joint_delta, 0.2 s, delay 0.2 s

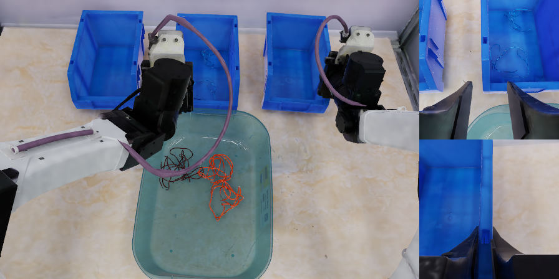R joints 2 114 61 34 4 3, 540 -294 84, 94 -3 -35, -5 -100 -4, 11. L joints -37 106 66 15 -32 -15, 453 62 143, 93 -5 -36, -4 -100 3, 40. Camera -3 4 725, 49 -3 -87, 0 -100 3

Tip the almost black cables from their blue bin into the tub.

R501499501493478503489 L500500500500500500499
